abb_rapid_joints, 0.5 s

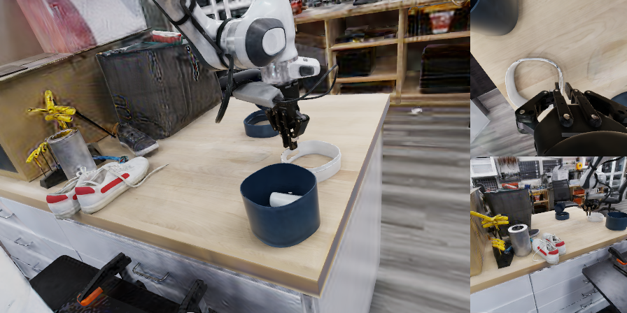R joints -8 36 -3 -105 1 140 14, 635 -114 55, -2 0 -100, 44 90 0, 19. Camera -24 -415 431, 72 52 -47, 48 -85 -21
MoveAbsJ [-7.9,36.3,-2.5,-104.6,1.5,140.0,13.8], vmax, fine, tool0;
g_MoveTo 19.5;

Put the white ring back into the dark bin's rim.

MoveAbsJ [-8.4,37.3,-2.2,-104.8,1.9,142.5,13.2], vmax, fine, tool0;
g_MoveTo 19.7;
